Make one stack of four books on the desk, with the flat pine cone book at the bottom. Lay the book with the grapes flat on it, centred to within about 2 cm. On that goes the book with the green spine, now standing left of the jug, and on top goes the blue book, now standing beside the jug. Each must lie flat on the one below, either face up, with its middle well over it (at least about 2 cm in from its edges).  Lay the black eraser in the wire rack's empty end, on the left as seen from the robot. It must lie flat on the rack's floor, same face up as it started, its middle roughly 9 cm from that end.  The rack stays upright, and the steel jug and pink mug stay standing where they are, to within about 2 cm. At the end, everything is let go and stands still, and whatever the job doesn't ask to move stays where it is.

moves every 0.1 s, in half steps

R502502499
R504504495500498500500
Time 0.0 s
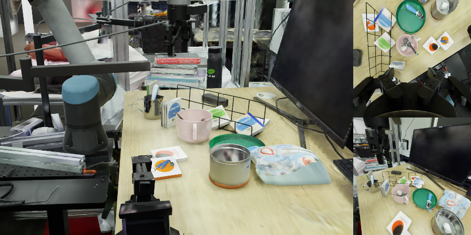C521 R494568571498600498451498413085

R506510488500494500500
R510516480500490500500
R515524472501484502500
R518534463501480502500
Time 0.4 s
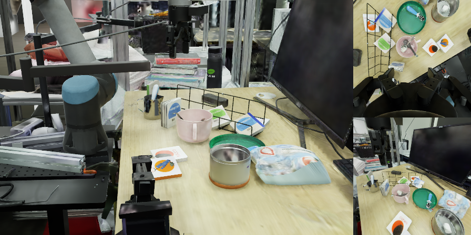C521 R496568569499600498453498412085

R520542456501476502500
R522550448501472502500
R523556439501468502500
R524562431501464502500
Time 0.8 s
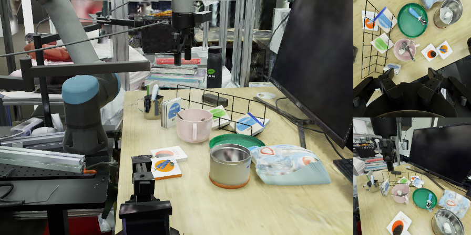C521 R498573564499600498463498407085

R521566423501460502500
R521572416501458502500
R518576411502456503500
R514580406504452502500
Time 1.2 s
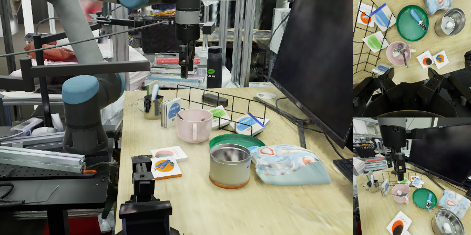C521 R502581553499600498481498402085

R508584401504450502500
R501586398503448500500
R495588397503446500500
R489590395503446500500
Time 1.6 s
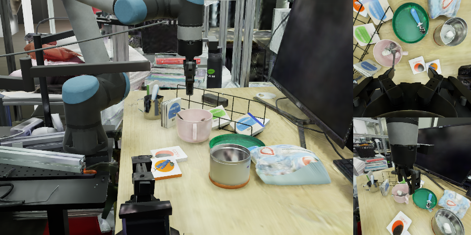C521 R503591540499600499503499400085

R483590394501444502500
R477592396501444502500
R471592398501444502500
R463590401503444500500
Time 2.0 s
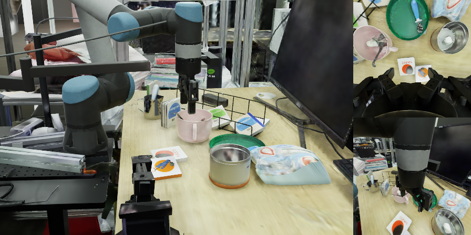C521 R501601528499600499526499403085

R457590405503444500500
R452588409503444500500
R448584414503444500500
R446582421501446502500
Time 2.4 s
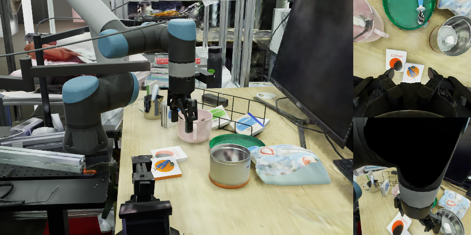C521 R496611516500600500548500412085

R442578426501446502500
R441576434500448500500
R440572440502450499500
R440568447502454499500
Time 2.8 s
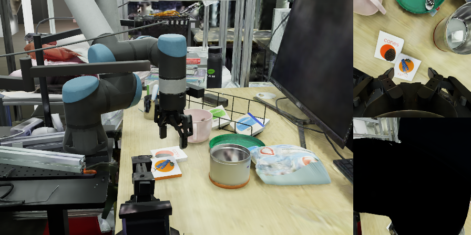C521 R490619507500600499566500425085

R442562453503456500500
R444558459501460502500
R446552465501462502500
R450548472501466502500
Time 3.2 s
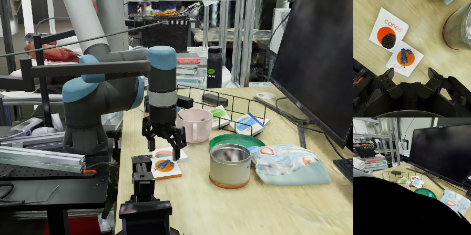C521 R483626501500600499578500437085

R454542477501470502500
R460538482503474500500
R465532486502478499500
R471526491502482499500
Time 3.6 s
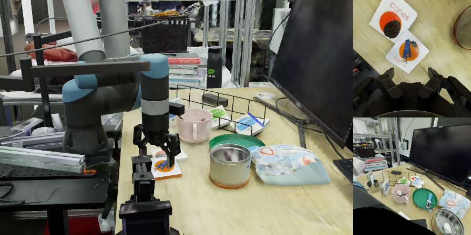C521 R479630498500600499585500447085

R479520495500488500500
R486514500501492502500
R490510503
R493508505
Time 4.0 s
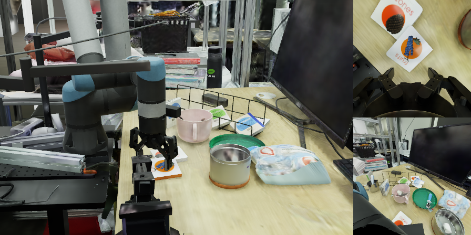C521 R477631497500600499587499450085

R495506503
R496506505
R496506505
R498504504
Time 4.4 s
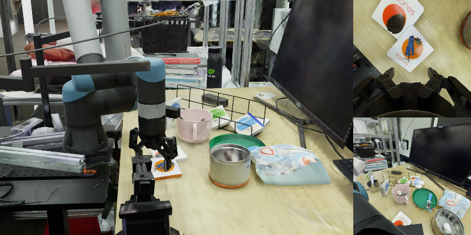C521 R477632497500600500587500451085

hold
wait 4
R498510501
R498520504
R498530504499498498500
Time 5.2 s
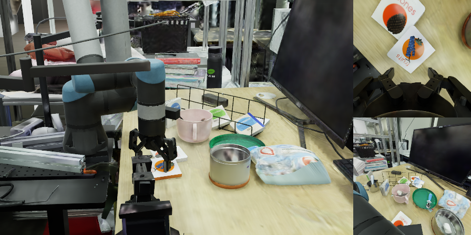C521 R476633498500600500587500451085

R498538504
R498542504
R500544503
R502536513
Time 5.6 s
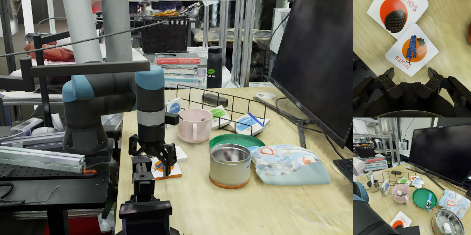C521 R476638498500600500587500451085

R505530521500498500500
R509520530
R512512538500496500500
R513506542
